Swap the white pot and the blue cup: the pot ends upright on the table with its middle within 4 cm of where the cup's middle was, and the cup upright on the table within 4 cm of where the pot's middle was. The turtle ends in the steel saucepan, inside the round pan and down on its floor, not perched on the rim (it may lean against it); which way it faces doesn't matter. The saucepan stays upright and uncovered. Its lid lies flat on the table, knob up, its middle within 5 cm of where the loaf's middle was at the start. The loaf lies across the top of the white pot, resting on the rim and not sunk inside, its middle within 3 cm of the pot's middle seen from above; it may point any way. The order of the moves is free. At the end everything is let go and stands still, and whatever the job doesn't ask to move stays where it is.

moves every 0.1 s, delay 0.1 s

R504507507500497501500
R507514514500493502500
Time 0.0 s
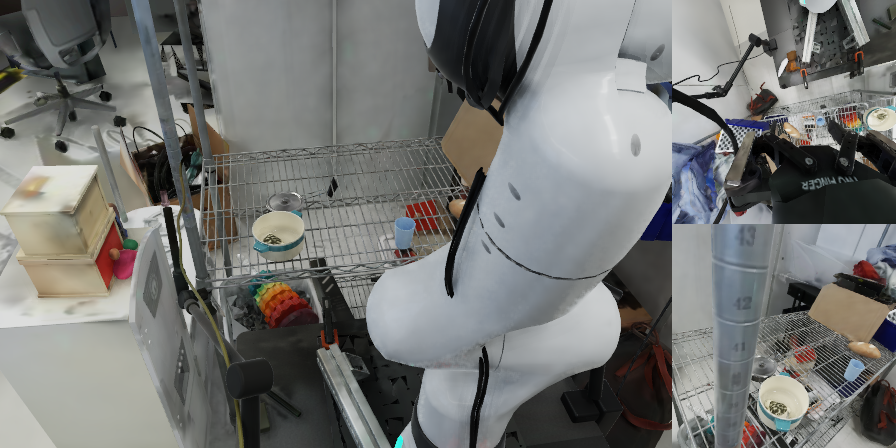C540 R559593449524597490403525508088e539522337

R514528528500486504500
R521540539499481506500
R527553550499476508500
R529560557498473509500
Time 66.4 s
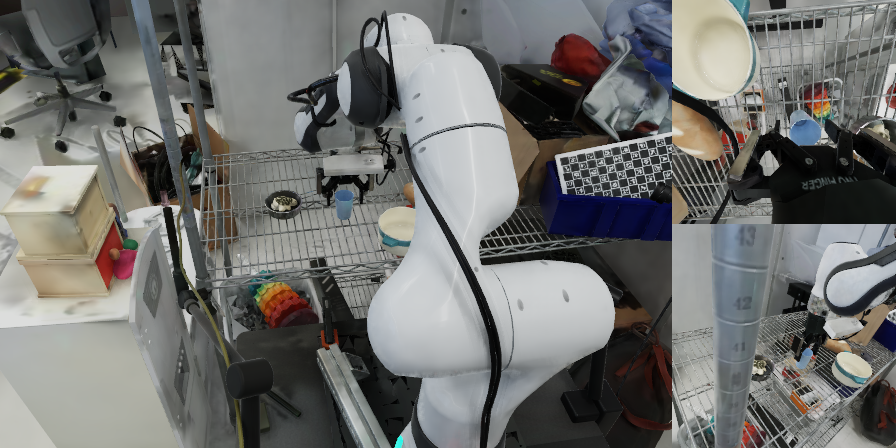C540 R506702513500600498401500490077e527575415

R498501506503500500460
R498502505502500500460
R498503503502500500460
R499503501501500500460
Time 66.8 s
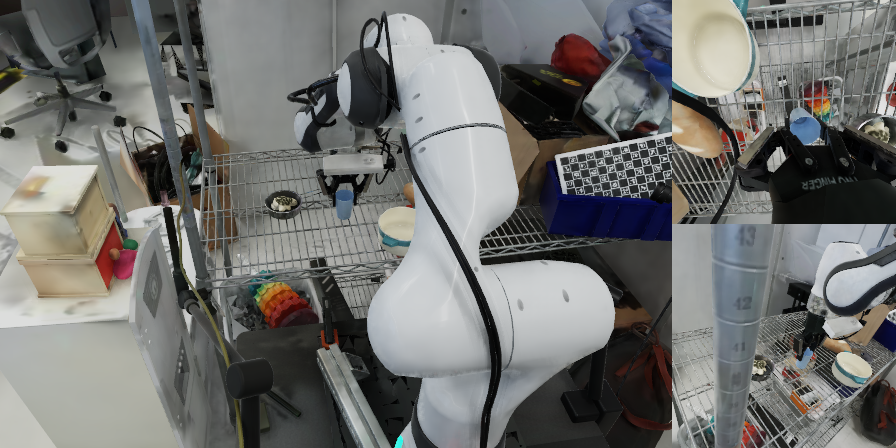C540 R506702514500600499401499490049e527575415

R500493497501500500460
R501484493500500500460
R497478489
R493472484
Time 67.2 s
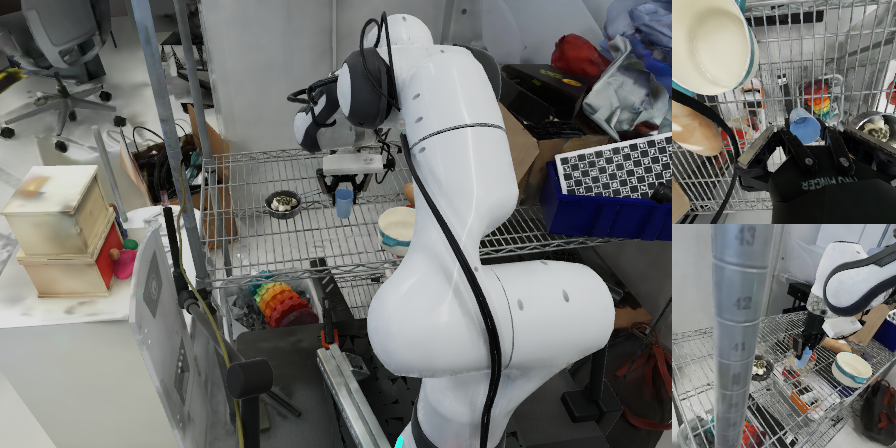C540 R505702515499600501401499490049e527574415

R479475473
R467480462
R450486449
R439489440
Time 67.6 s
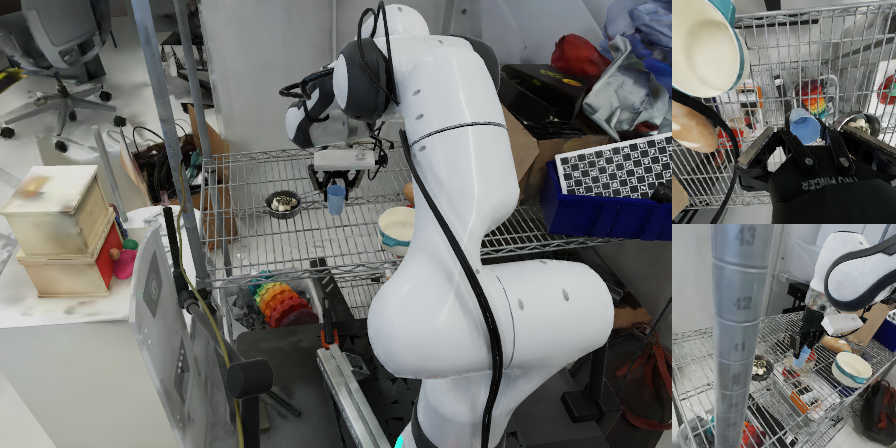C540 R498697512498600501401499490049e524570413

R435490435
R435489434
R446489440
R457489448
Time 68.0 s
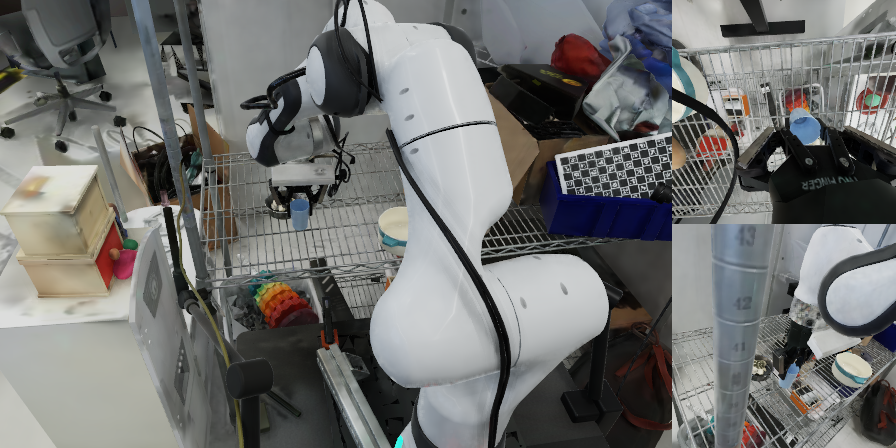C540 R475698497498600500401498489049e516565408

R476496462
R491503473
R503503484
R508500490
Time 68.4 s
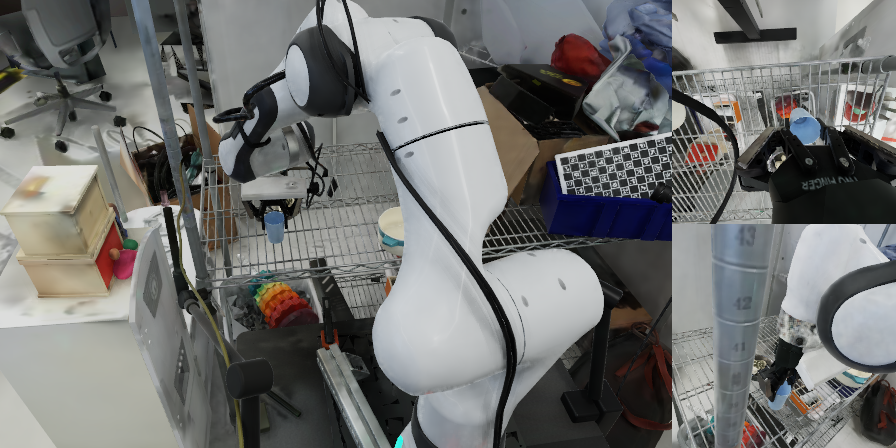C540 R464699487499600500401499489049e510563404

R508497494
R508495495
R508495495
R507495495
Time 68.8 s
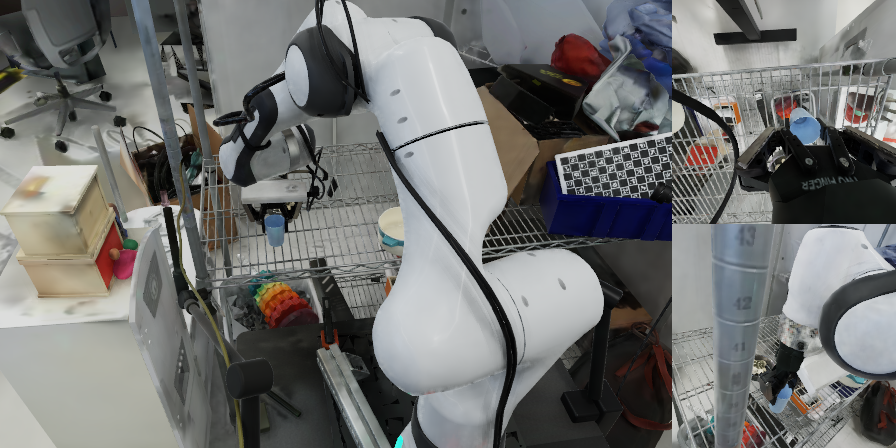C540 R464700486499600500401499490049e510562404

R506494496
R503494497
R502496498
R500498498
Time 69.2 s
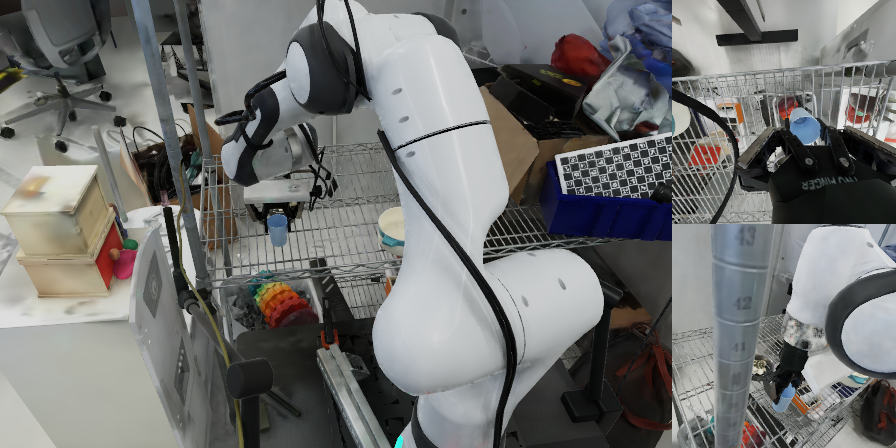C540 R466699485499600500401499490049e511561404

hold
hold
hold
R499501501
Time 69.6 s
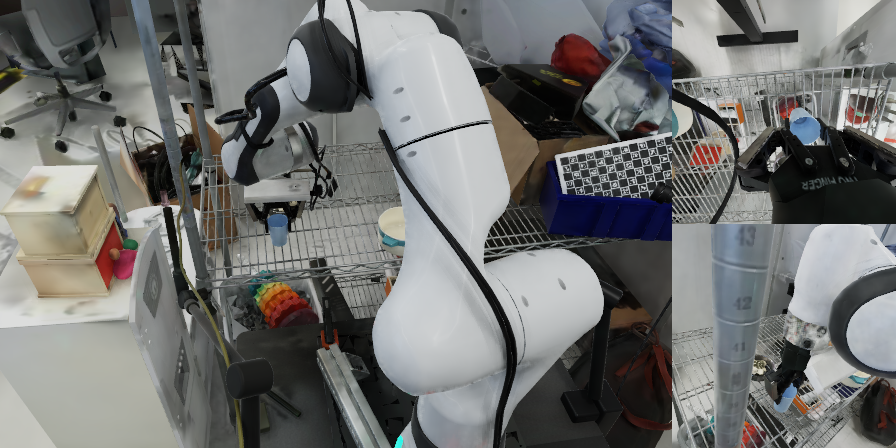C540 R466698484500600500401500490049e511560403

R499501501
R499501501
R499501501
R499501501
R499501501
R498506502
R498510504
R497514505
R497517506
R496515507
R496512507
R497508507501500500528
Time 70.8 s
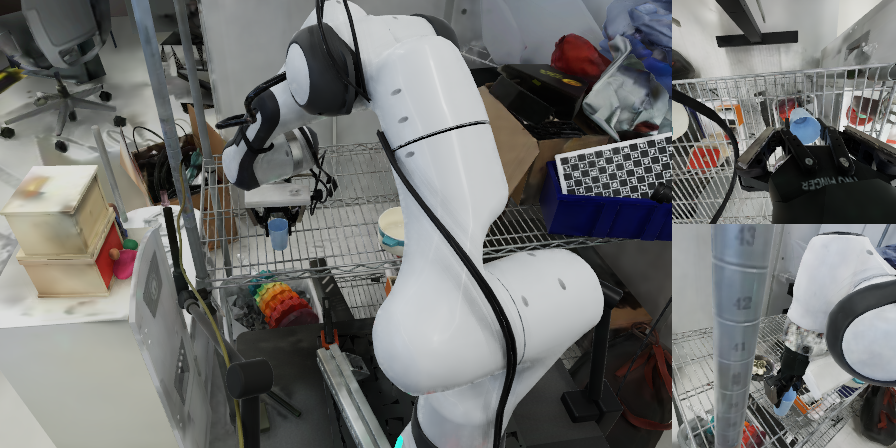C540 R466701484500600499401499490049e511562404

R497505507501500500528
R498504506501500500528
R498503505501500500521
R500494501501500500512
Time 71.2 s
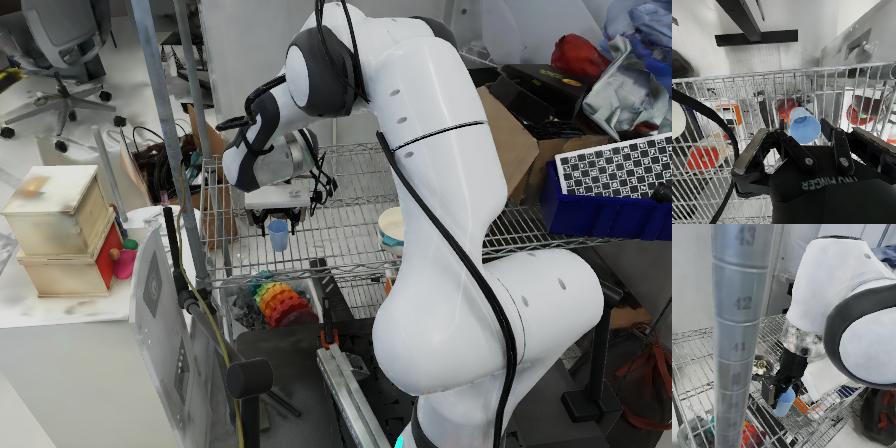C540 R466702484499600500401499490069e510563404

R502483497
R505468497500499500500
R507454497500498499500
R522457500499496499512
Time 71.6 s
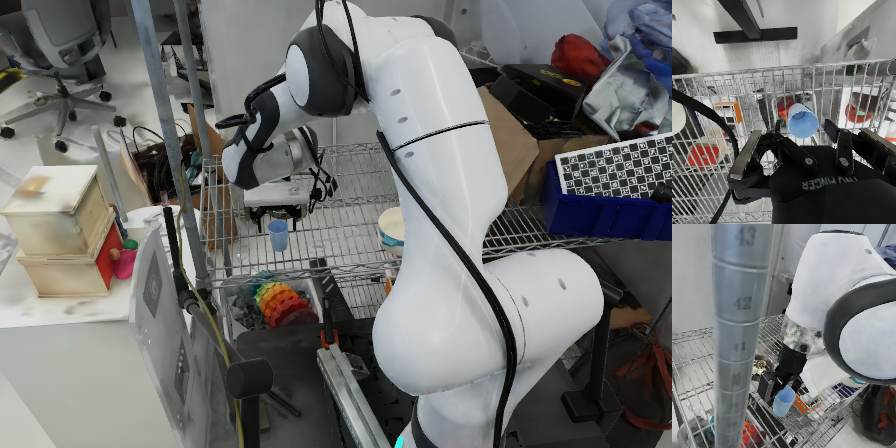C540 R465699486499600501401499490077e511562404

R537464502498494499512
R560478508497491499509
R577489514497489499500
R587494518497488500500
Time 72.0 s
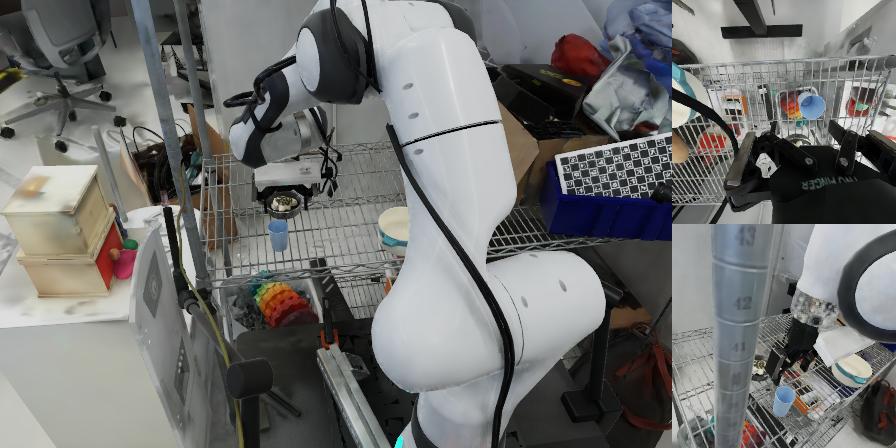C540 R474690491499600503401500486088e515557403

R589496521497487500500
R586495521497486500500
R582495523497486501500
R578495525497485501500
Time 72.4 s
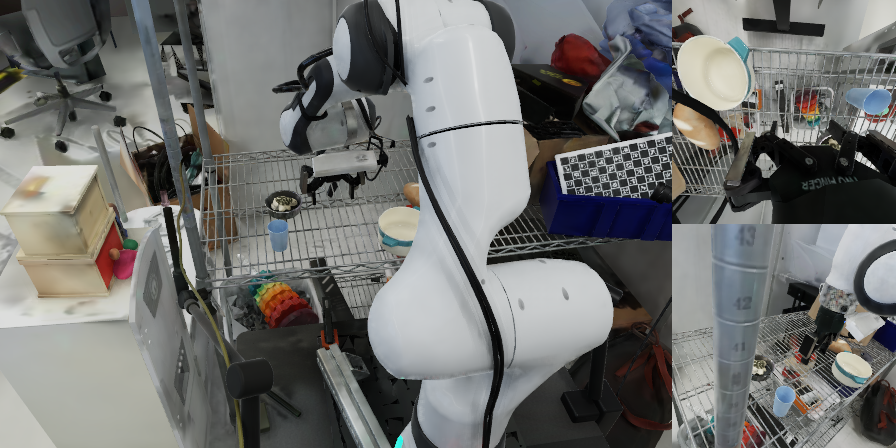C540 R502690500501600503403501476088e527557406

R576496529497485501500
R576499531497485502500
R576501533497486502500
R575502534498486502500
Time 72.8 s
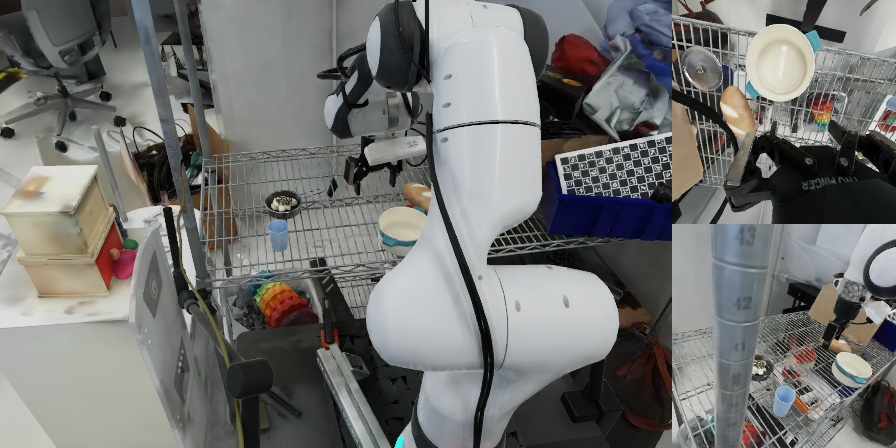C540 R527688509501600502407502464088e537559408

R574503535498486502500
R563504532498487503500
R553505529498488503500
R533512521498491503500
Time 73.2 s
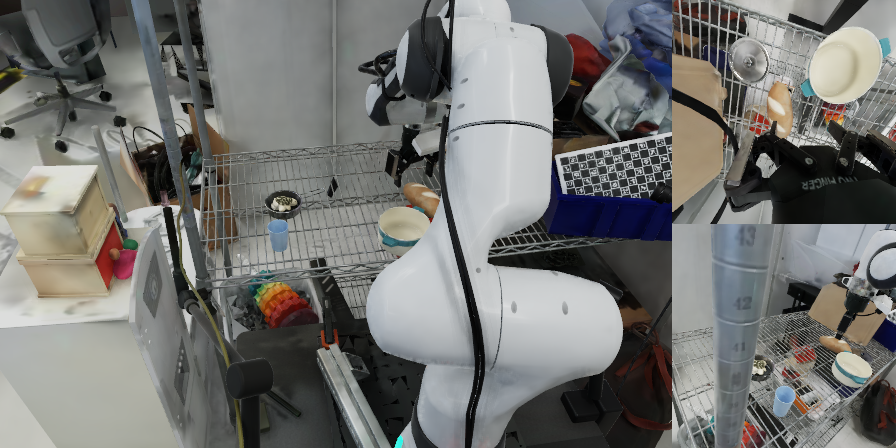C540 R551689518502600501411502455088e546566412

R518518515498494503500
R504516508498496503500
R498511504498496502500
R497504502498497502500
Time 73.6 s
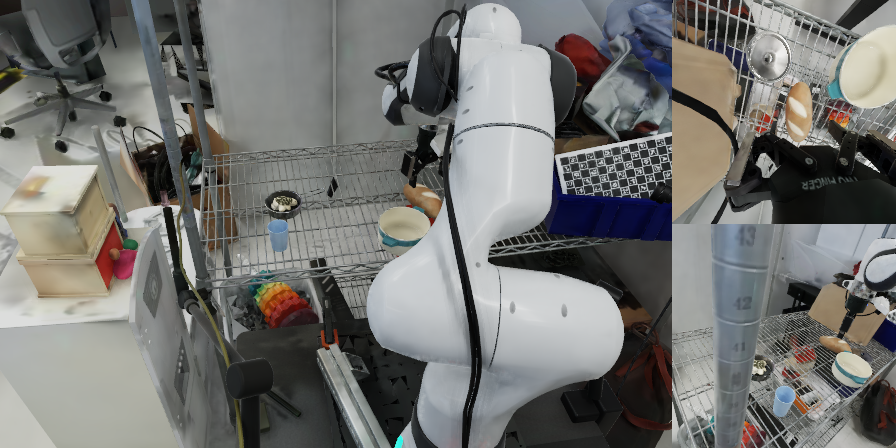C540 R559693522501600501413502451088e550573415

R498499501499497502500
R498497500499497502500
R498497498498497502500
R498498498498498502500
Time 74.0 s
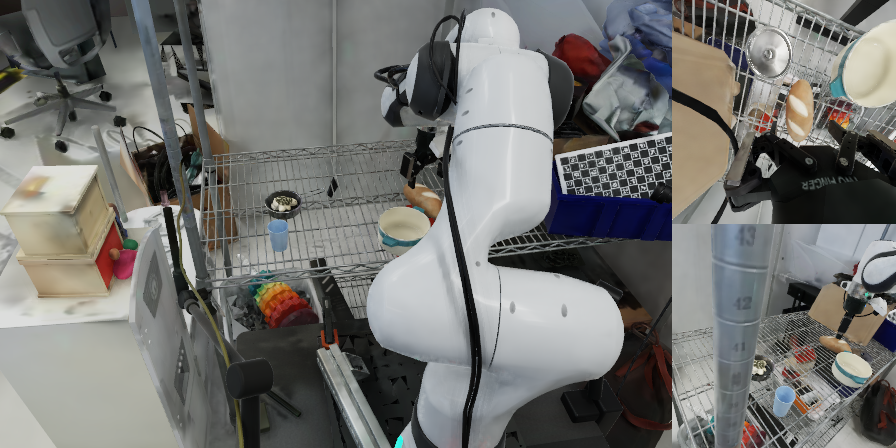C540 R558694523501600501413501450088e550575415

hold
hold
hold
hold
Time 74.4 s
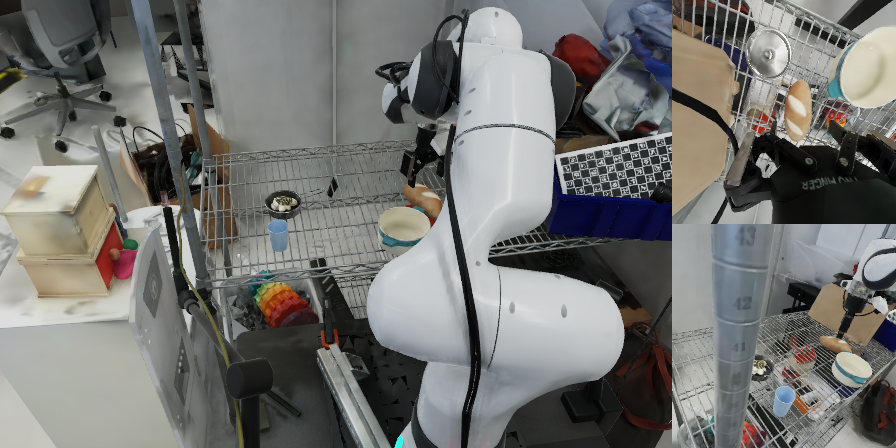C540 R558693523500600500414499449088e551575415

hold
hold
hold
hold
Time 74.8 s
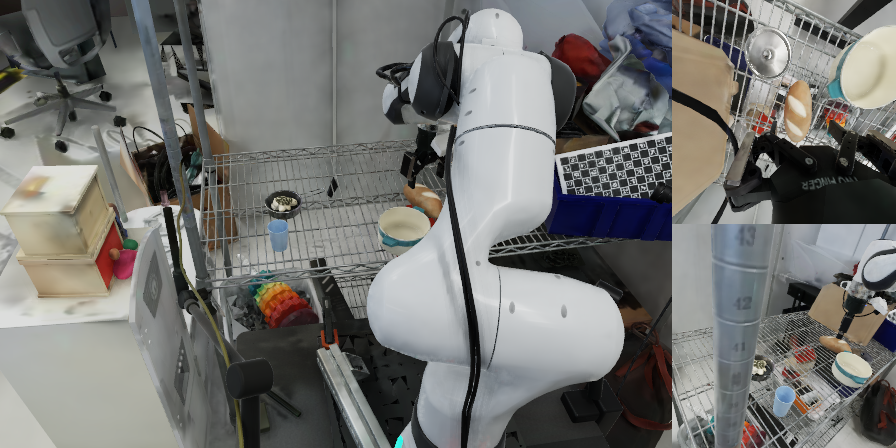C540 R558694522499600499414499449088e551576416

hold
R500511501500501500500
R500523502500502500500
R500535503500504500500
R500544506501505500500
R501540508502505500500
R501534509503504499500
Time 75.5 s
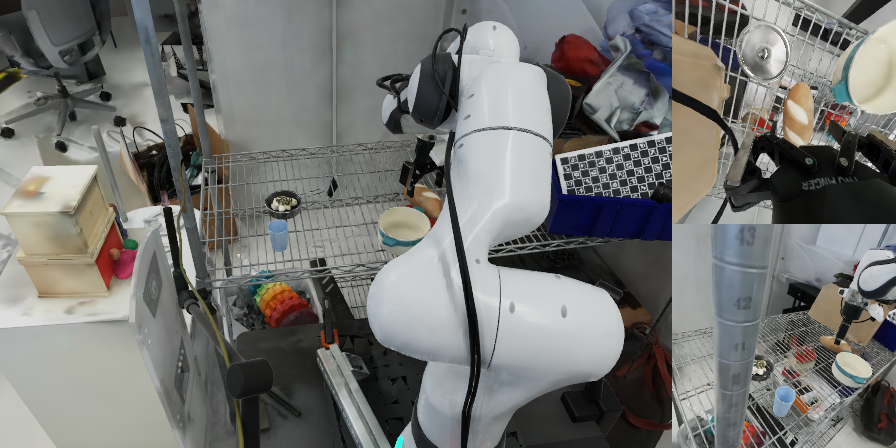C540 R558702522498600498414497450088e552581417

R501520509503503499500
R501510508502503499500
R501502507502503498460
R501499506502503498460
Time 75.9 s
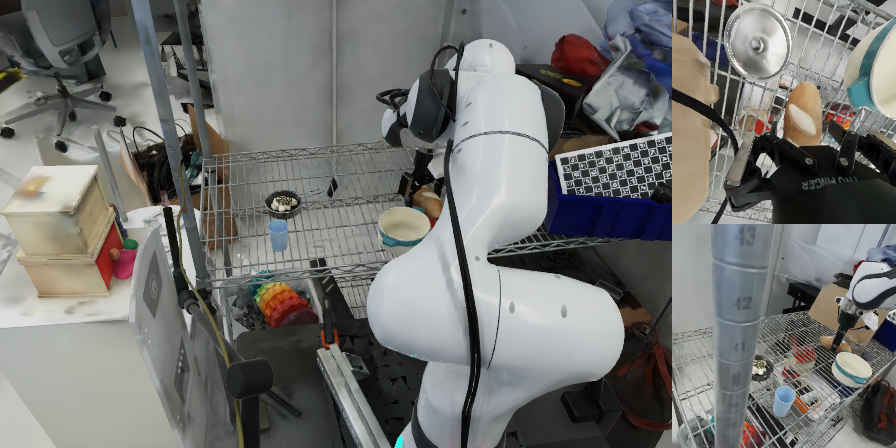C540 R558709522498600498413497451087e552587418

R500500504502502498460
R500501502501502498460
R500501502501502498460
R501502501501501499460
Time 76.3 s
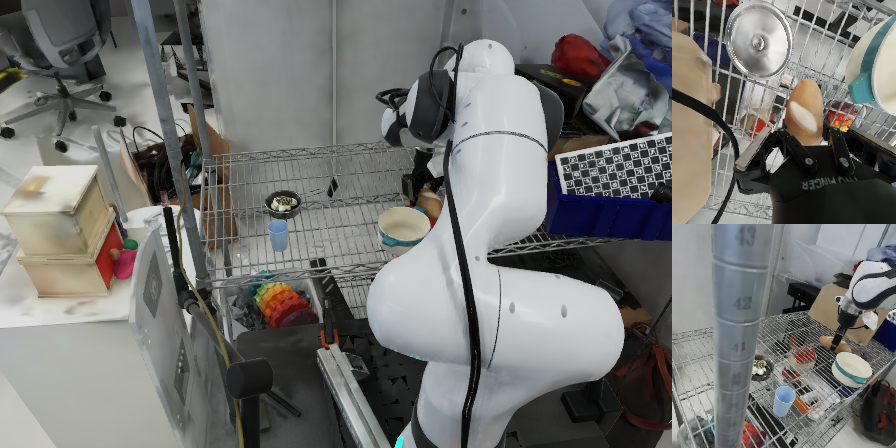C540 R558709523498600499413498452054e552587419

R500492497501501499460
R500482492501500500460
R500462491500500500460
R500442489
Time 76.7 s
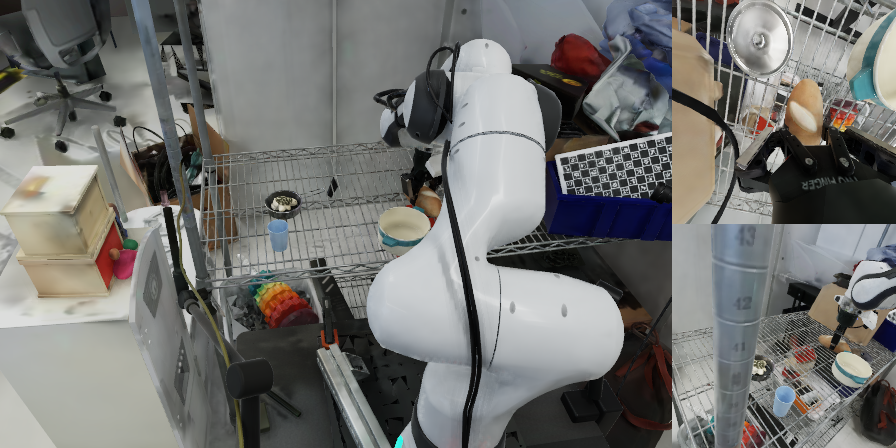C540 R558708524500600501412500452052e551586418

R496434480
R492434469
R481451446496500501490
R472468427496500502490
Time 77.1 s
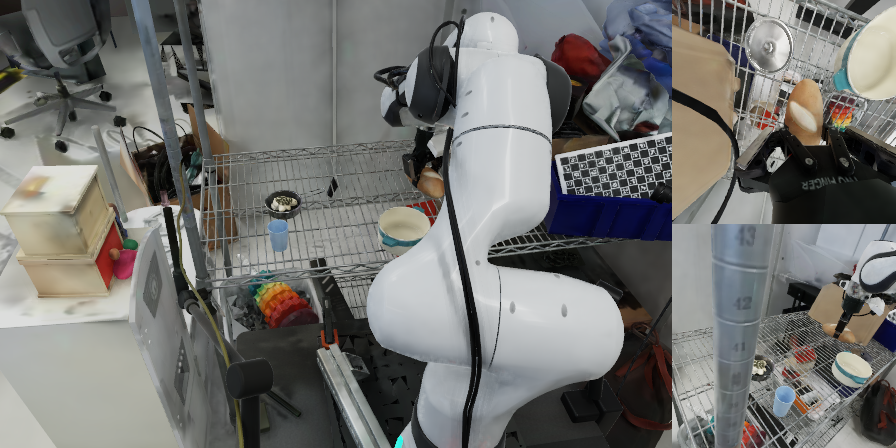C540 R557692525501600503412502453052e550575415

R463483411496500502490
R459490402497500501490
R462496407
R467499416
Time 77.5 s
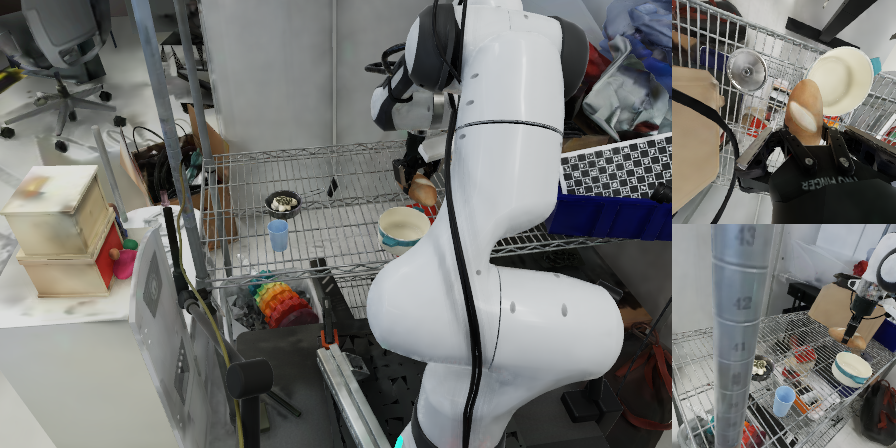C540 R548689508500600501412500453052e548560408

R478505437
R487510455
R494507472
R498502483
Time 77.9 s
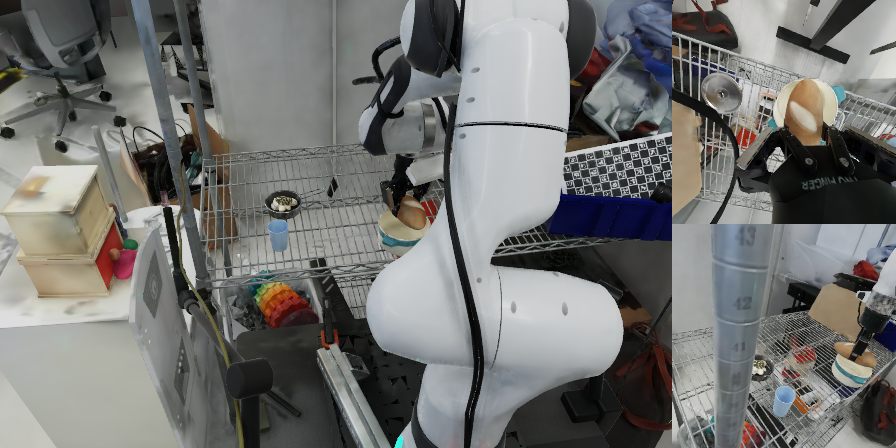C540 R541693492499600500411499454052e545552403

R499496489
R500493492
R500493492
R500493493
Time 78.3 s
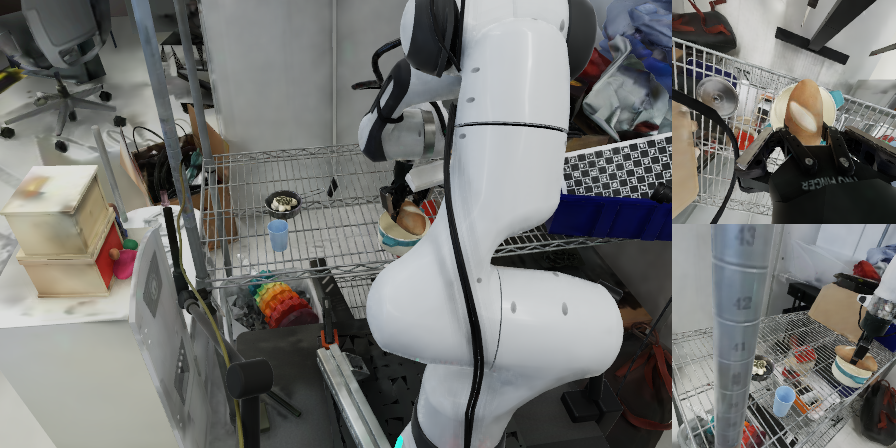C540 R541694490499600500411499454052e545552402

R500494494
R499496496
R499498498
hold
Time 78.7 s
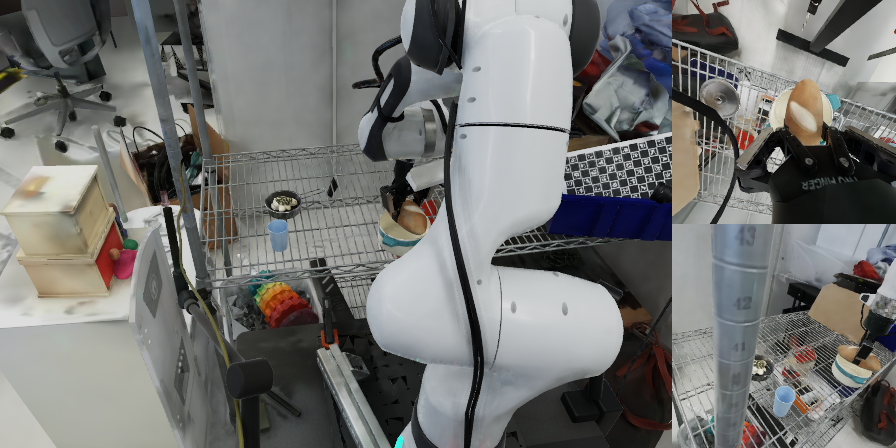C540 R541692489500600500412500453052e545550401

hold
R500502501
R500502502
R500502502
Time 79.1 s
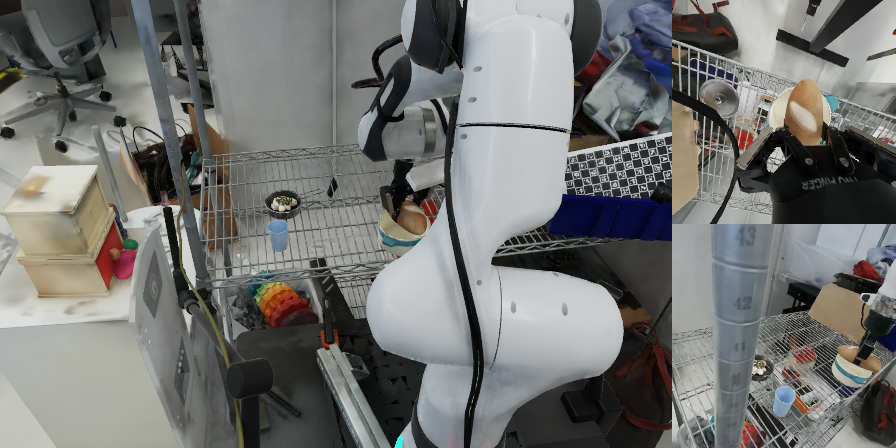C540 R541692488500600500412500453052e545549401

R500502502
R500502502
R500502502
R500502502
R499506503
R499509505
R499512506
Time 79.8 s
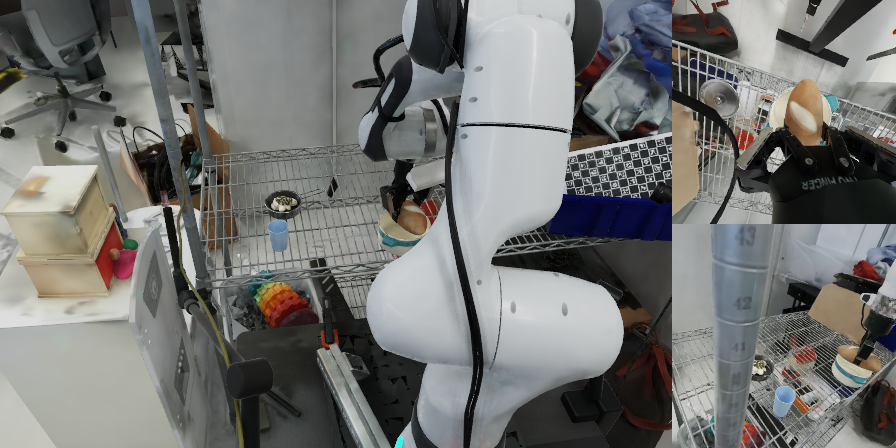C540 R541692488500600500412500453052e545550401

R499513508
R499511508
R500508508
R500505507500500500524
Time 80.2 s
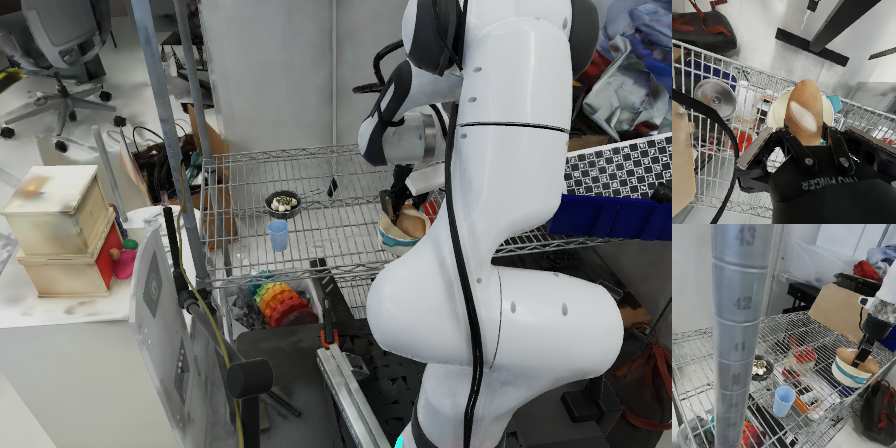C540 R541695489499600500412499453052e546551402

R500502505500500500524
R500502504500500500524
R500502504500499500518
R500490500500499500509
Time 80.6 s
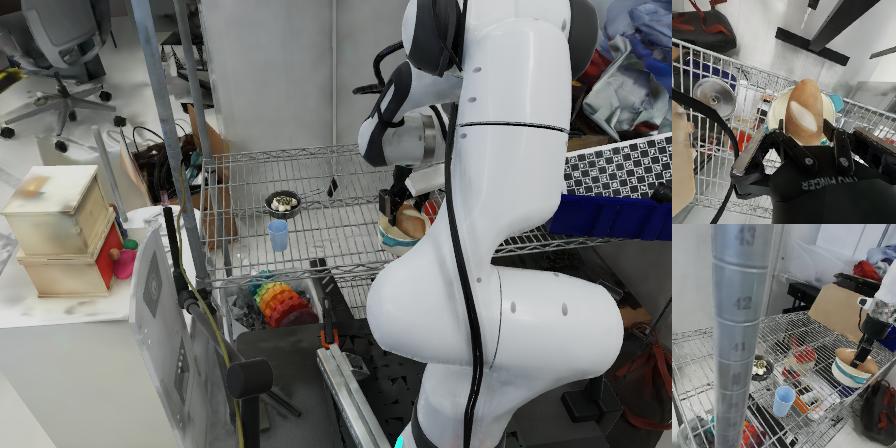C540 R541696489499600500412499453072e546552402

R500478496
R500457495
R501439494
R501436490
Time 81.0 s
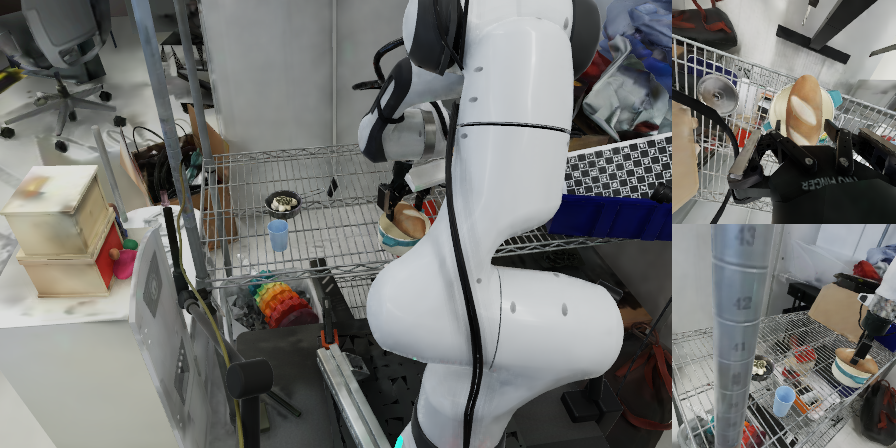C540 R541691491499600501412500453077e546550401

R501441487
R500460484
R498479484
R498492484497500502500
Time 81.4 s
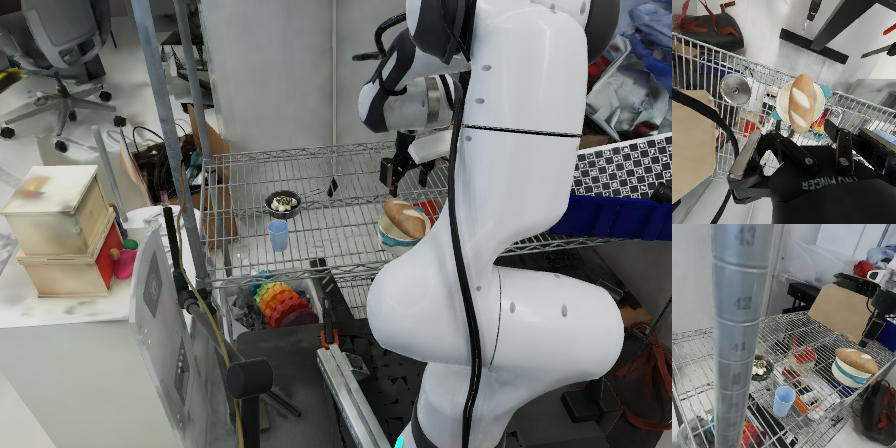C540 R541676492501600502412502453077e545543394

R497498486497500502500
R497498488497500502500
R497497490
R498495491
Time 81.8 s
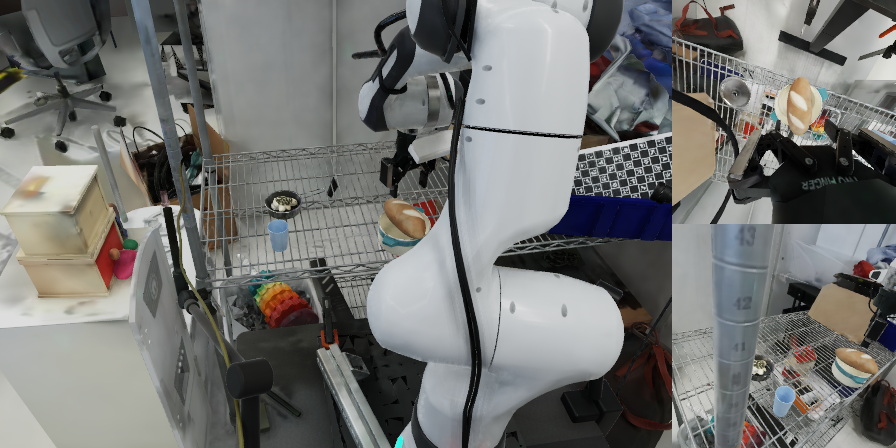C540 R541676490500600501412501453077e545542393

R499495494
R500495496
R500497498
hold
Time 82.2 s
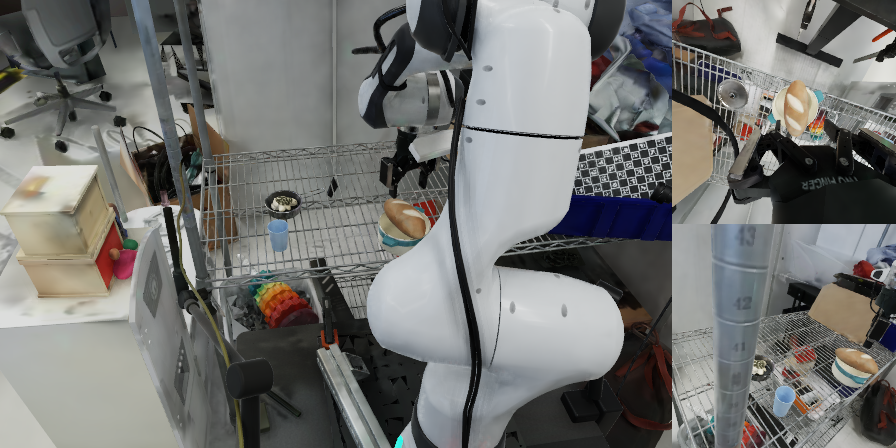C540 R541675488499600500412499453077e545541392

hold
R500502501
R500502501
R500501502
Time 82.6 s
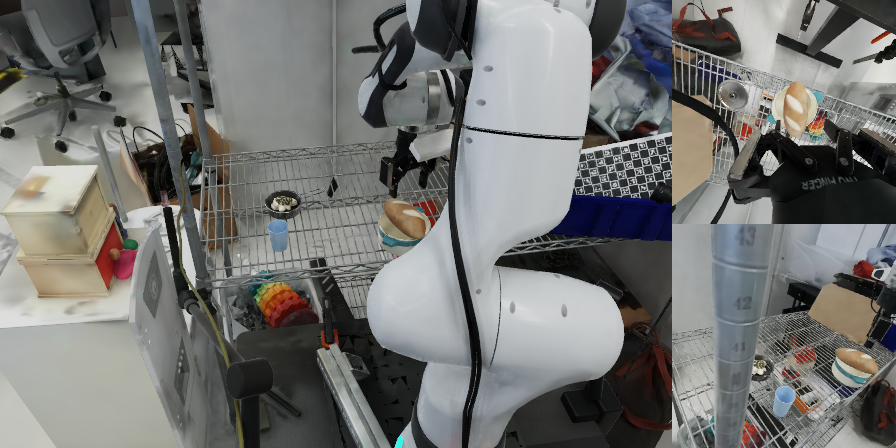C540 R541674488499600499412499453077e545541391

R500501502
R500501502
R500501502
R500501502
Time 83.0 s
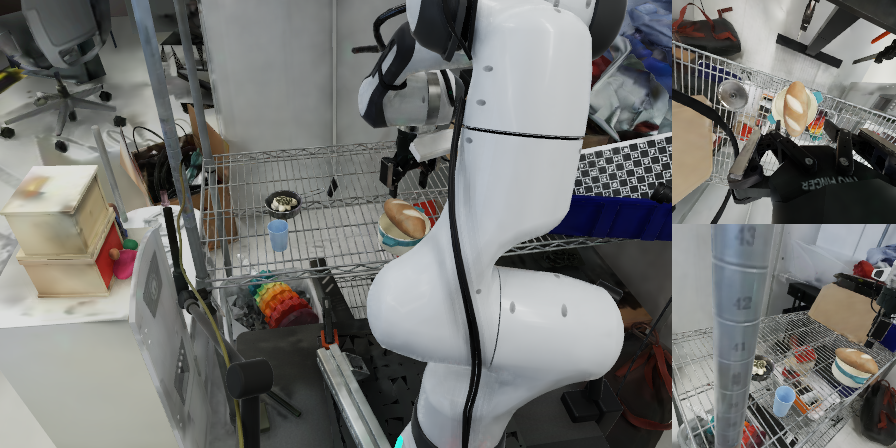C540 R541674488499600499412499453077e545541391

R500501502
R500501502
R500501502
R500501502
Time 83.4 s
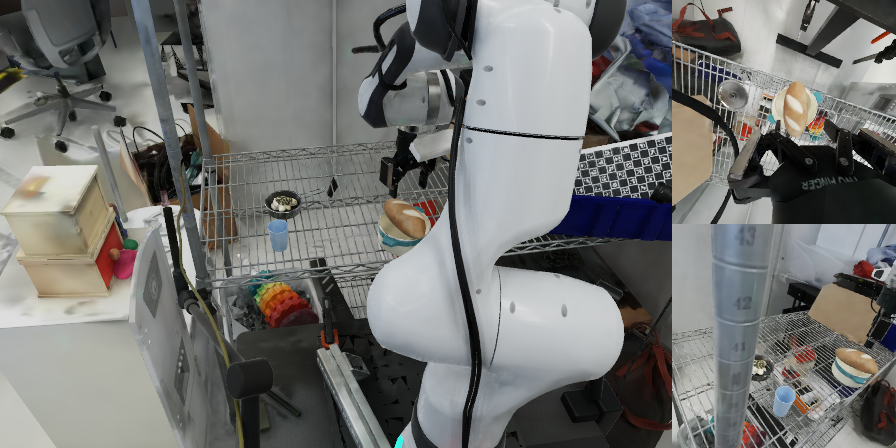C540 R541674488499600499412499453077e545541391

R500501502
R500501502
R500501502
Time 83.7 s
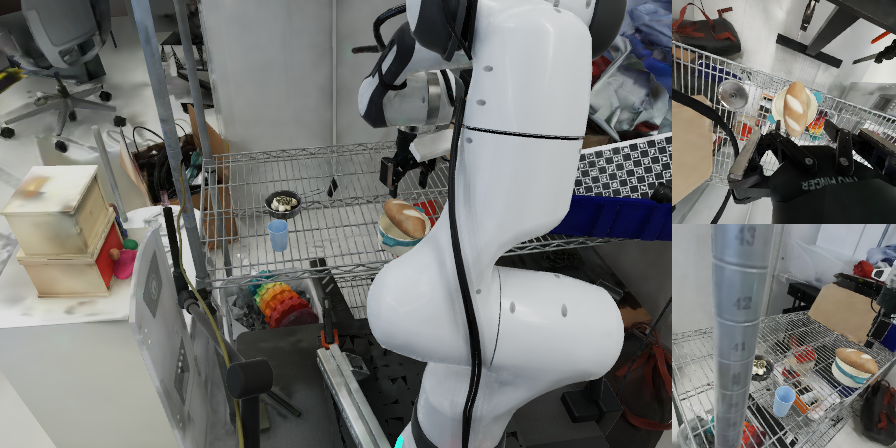C540 R541674488499600499412499453077e545541391

R500501502
R500501502
R500501502
R500501502
done
